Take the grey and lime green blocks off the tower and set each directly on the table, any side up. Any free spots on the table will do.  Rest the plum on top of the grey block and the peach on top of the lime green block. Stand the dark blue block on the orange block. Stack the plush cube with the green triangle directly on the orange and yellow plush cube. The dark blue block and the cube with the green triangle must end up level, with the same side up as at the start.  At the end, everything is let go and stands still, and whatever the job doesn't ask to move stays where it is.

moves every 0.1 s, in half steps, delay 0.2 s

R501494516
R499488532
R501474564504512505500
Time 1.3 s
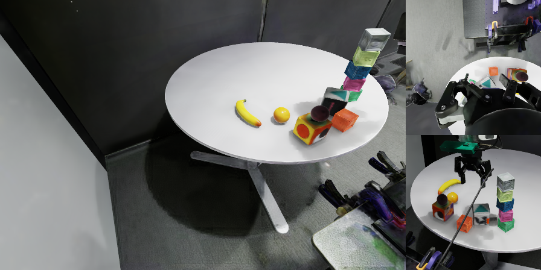C545 R638569381522597490409517462088e640456278

R501462594506524509500
R502452624511544515500
R505446644513562519500
R506454647512566521500
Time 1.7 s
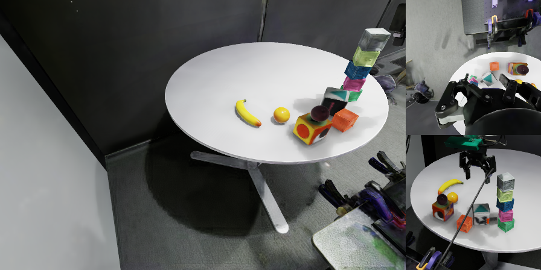C545 R637566389518598493406515468088e640457282

R504462646509566521500
R502486624506554516500
R500506606503544512500
R498528572501530508500
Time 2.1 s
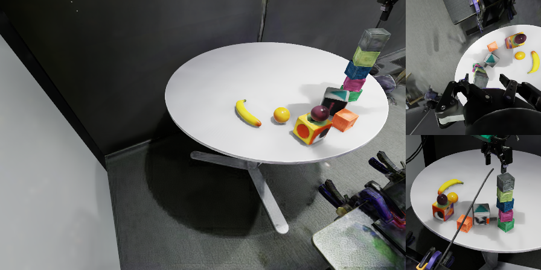C545 R638558409506600499400506499088e638459293

R497540549500522507500
R497530532499514504500
R499516522500510503500
R501502516500506503500
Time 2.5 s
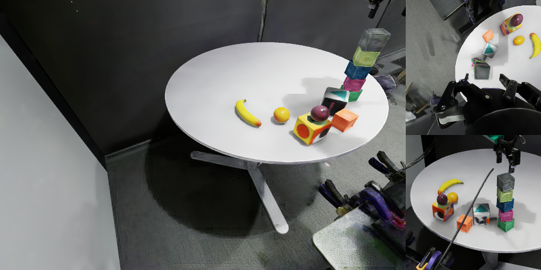C545 R638562418501600499401501514088e637462302

R501496513
R500494510
R501496508
R501498508
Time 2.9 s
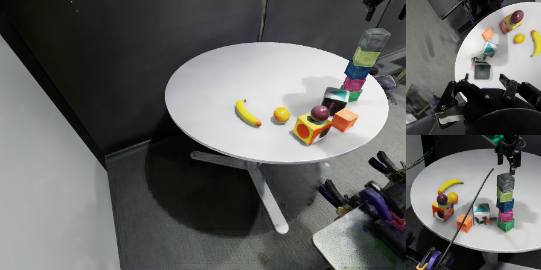C545 R638564420501600499401501515088e636463304

R501500506
hold
hold
hold
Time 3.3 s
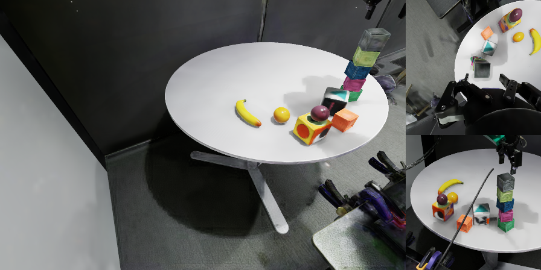C545 R638563421500600500401500517088e636463305

hold
R499498494
R499498494
R499498494
R500498497
hold
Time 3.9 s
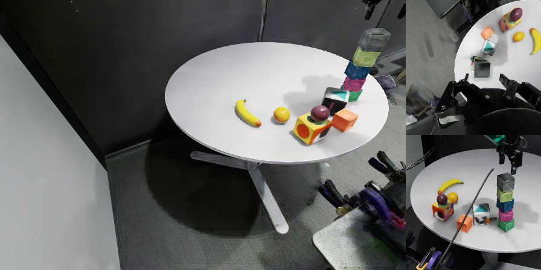C545 R638563421500600500401500517088e636463306

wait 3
R500512497
R500524497
R500542497
R500560497501498498500
R499570502
R498574503
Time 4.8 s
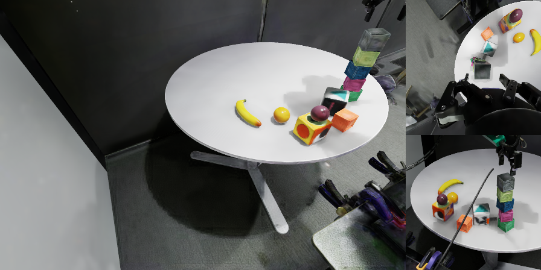C545 R638565420500600498401500517088e636464306

R498564503
R498552503
R495534504
R495520504506496502500
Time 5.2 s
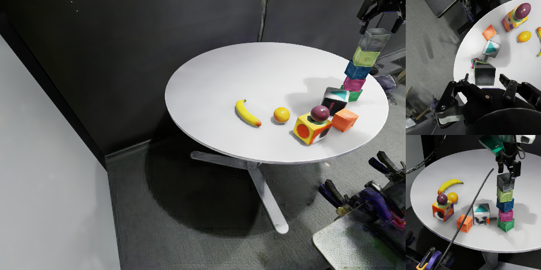C545 R639574420501600498401501517088e636465309

R495512504506496502500
R496508502506496502500
R497508500
R496508499
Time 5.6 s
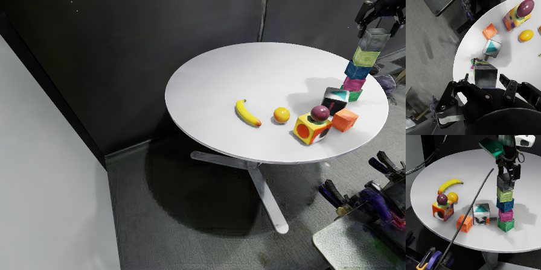C545 R638577420501600498402501518088e635466310

R497508498
R498504496
hold
R500496497
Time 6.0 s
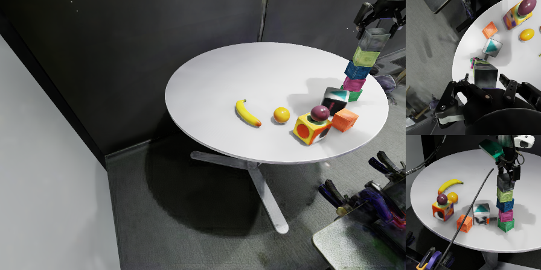C545 R638578421500600500401500516088e635466310

R500494497
R500494497
R500496497
hold
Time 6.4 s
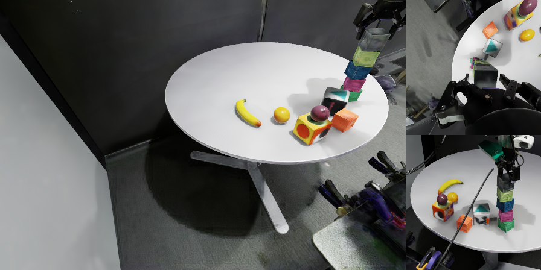C545 R638578421500600500401500516088e635465310

hold
hold
hold
hold
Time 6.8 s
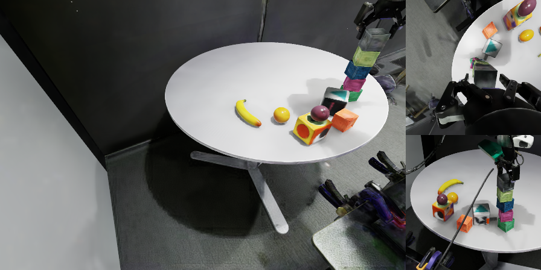C545 R638578420500600501401500516088e635465309

R502500501498500499460
R502498501498500499460
R502498501498500499460
R502498501498500499460
R502498501498500499460
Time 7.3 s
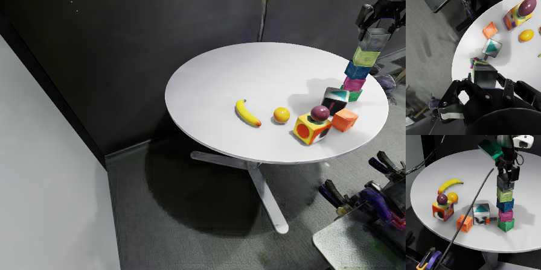C545 R638578420500600500401500516071e635465309

R502498501498500499460
R502498501498500499460
R502498501498500499460
R502478501498500499460
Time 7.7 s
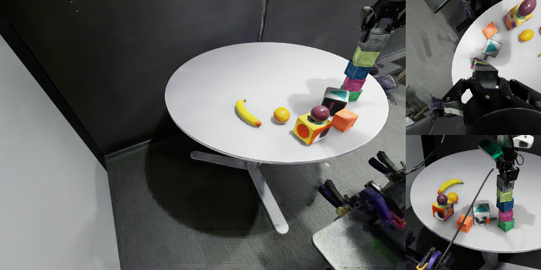C545 R638578420500600500401500516054e635465309

R500460503
R487436505
R473418503
R440440504
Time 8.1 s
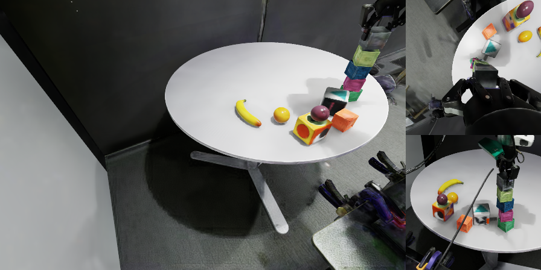C545 R638575420500600499401500515054e635465309

R412472506
R384526508
R367568510
R366600515501504496490
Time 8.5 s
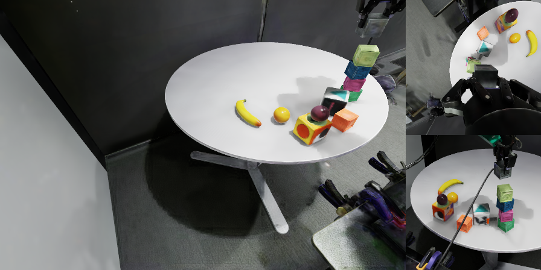C545 R629567421498600500401498514054e634464307

R372620524502504497490
R377628527503506495490
R377628530502506497490
R375626534504506498490
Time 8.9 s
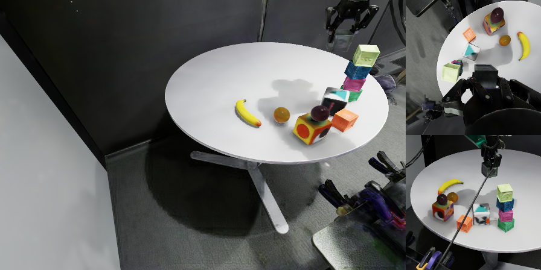C545 R608578420499600498401499514054e629467312

R372622534504504498490
R374626535504504498490
R374628535504504498490
R381636535504506498490
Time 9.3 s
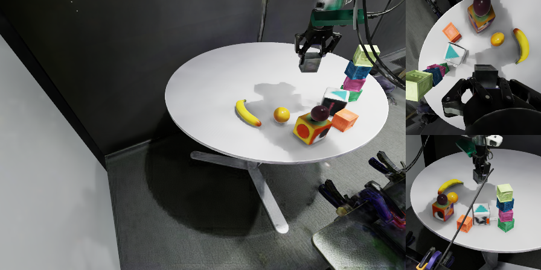C545 R589596421499600498401499514054e621475321

R388642536506506499490
R415634533507504497490
R439626530506504499490
R466600527504504498490
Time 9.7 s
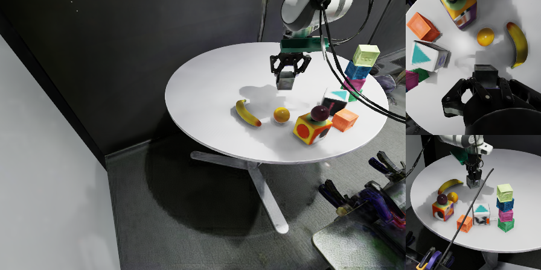C545 R572614423499600497401500514054e612486330

R483576527506504499490
R490550525506504499490
R493536520506504499490
R494524515506504499490
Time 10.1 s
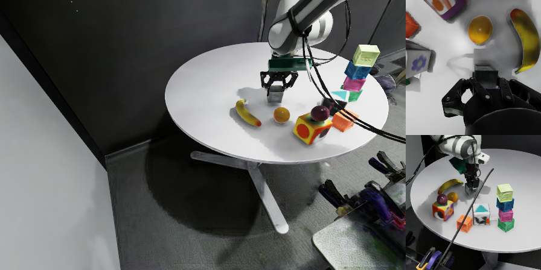C545 R567628424500600497401500514054e608496335

R495518514506504499490
R495514514506504499490
R496512512506504499490
R496514512504504498490
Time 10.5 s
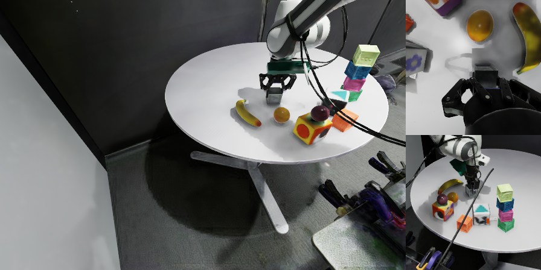C545 R566630425500600498401500514054e607498336

R499514509
R498510506
R499506504
R499504504
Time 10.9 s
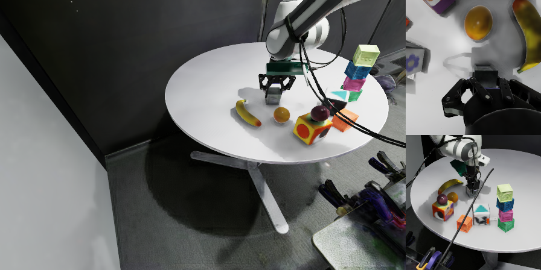C545 R566631426499600499401500516054e607499337

R501504506
R501504506
R501504506
R501504506
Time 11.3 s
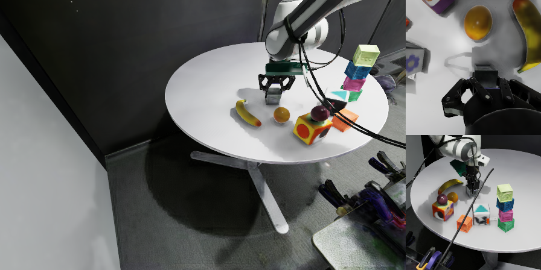C545 R566631426500600499401500516054e606499337

R501504506
R500504503502500501534
R501502498502500501534
R501502498502500501534
R502500494500500500526
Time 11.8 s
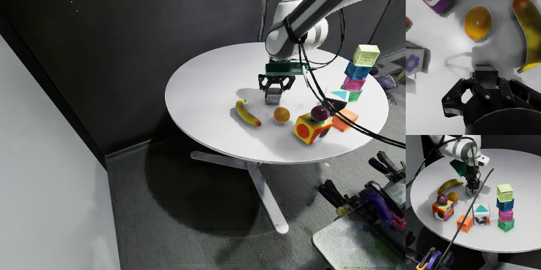C545 R566631426500600499401500516058e606499337

R502478497498500499518
R501456498498500499509
R507416497
R514382490
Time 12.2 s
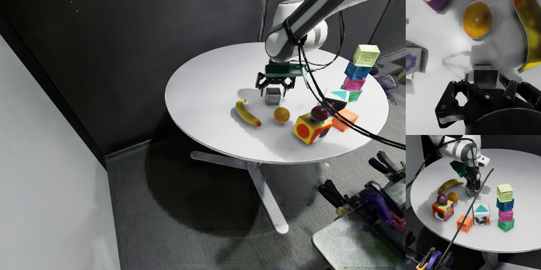C545 R565632427500600501401499516087e606499337

R534346480494504498500
R553324471494508498500
R581324462494510498500
R605336450494510498500
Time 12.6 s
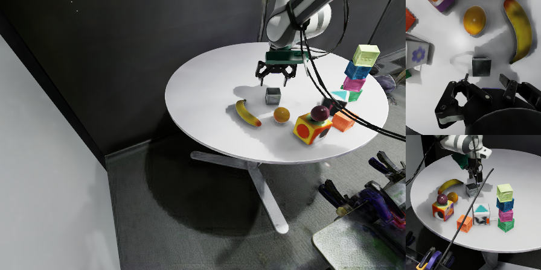C545 R566619431499600502401499517088e608494334

R631358441493512500500
R646378437493512500500
R660398435492510501500
R665412431492508501500
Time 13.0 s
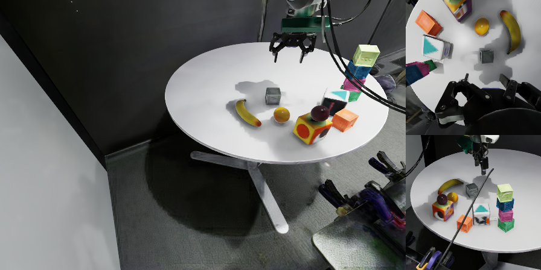C545 R578596432500600503403500524088e615482326

R666424430492506501500
R663430430492506501500
R662436432493504503500
R659442432493504503500
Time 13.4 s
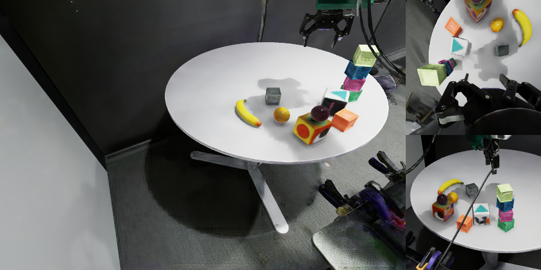C545 R603584430501600503405501532088e624473319

R648458434495502504500
R637476436494500505500
R595502440494498505500
R557522448494496505500
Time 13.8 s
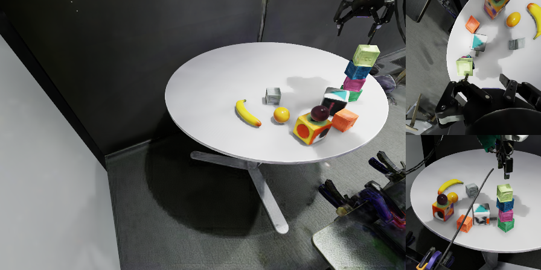C545 R628577427502600503407501538088e631468314

R518522454494494505500
R497512463497494505500
R489504470498494506500
R489500475501494506500
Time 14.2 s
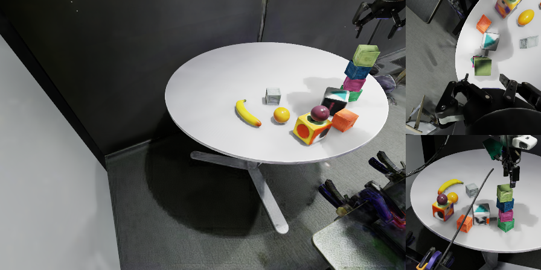C545 R640579424503600500408502539088e634467313

R490498476501494506500
R489498475498494506500
R490494476498494506500
R491492481499496504500
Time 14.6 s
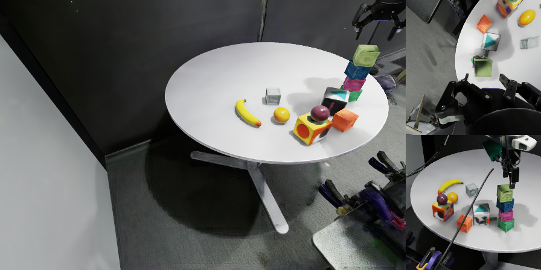C545 R640580423503600500408502538088e634467312

R495490487
R499494492
R501498496
hold
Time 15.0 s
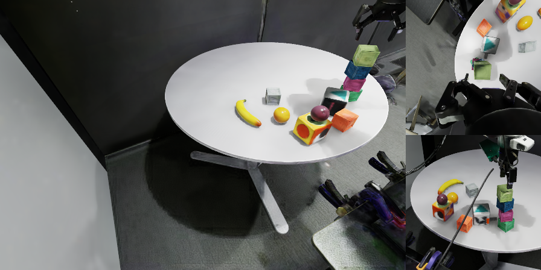C545 R638579421501600500407501536088e635466311

R503504502
R502502504
R501502506
R499502504
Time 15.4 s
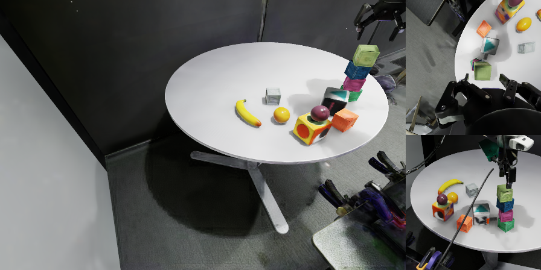C545 R638579420500600500407500536088e635465310

R499502504
R501502506
R501502506
R501502506
R501502506
R501502506
R501502506
R501502506
R502500504
R500500503
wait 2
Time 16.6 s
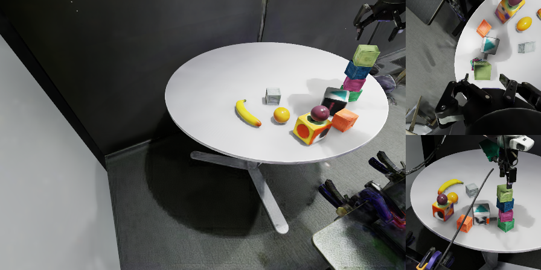C545 R638579420500600500407500536088e635466310

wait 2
R501514498
R500528500
R500548500
R500564503
R500564503
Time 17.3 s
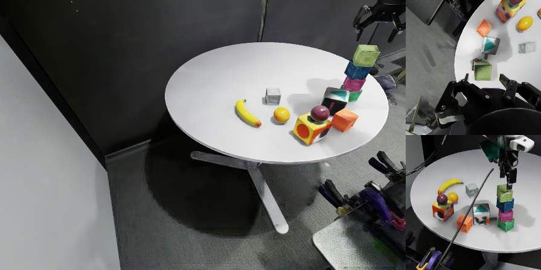C545 R638581420501600499407501536088e635466311

R500558500
R498536499
R497518498
R498504496
